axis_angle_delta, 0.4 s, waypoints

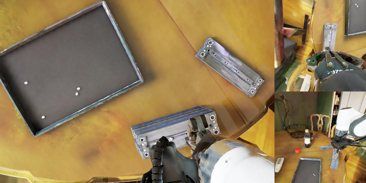R 434 27 112, -3 -2 -100, 96 28 -3, 5. Camera 583 223 681, -9 -15 -98, 2 -99 15

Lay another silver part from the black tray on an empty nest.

position: 1.2 0.3 -0.4; rotation: 0.60 -0.63 0.49 2.0; gripper: 0.0
